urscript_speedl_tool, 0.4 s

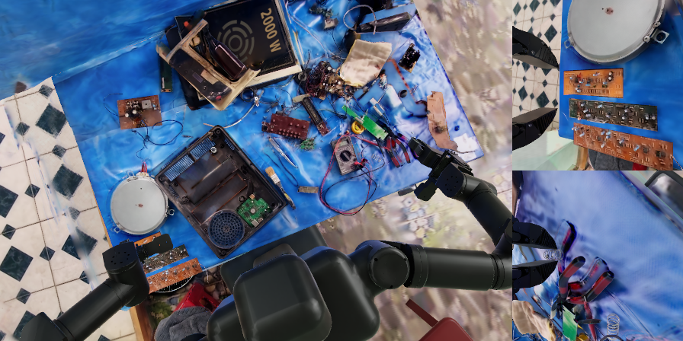R 544 1379 208, -15 81 56, -91 -34 24, 17. L -399 1291 -171, -25 96 -11, 37 -1 -93, 59. Camera 1401, 0 100 8, 100 0 0

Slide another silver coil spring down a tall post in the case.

speedl(in_tool([0.004, 0.102, -0.106, 0.02, 0.18, 0.15]), a=5) # right
rq_move(224) # right
speedl(in_tool([0.000, 0.000, 0.000, 0.00, 0.00, 0.00]), a=5) # left
rq_move(99) # left
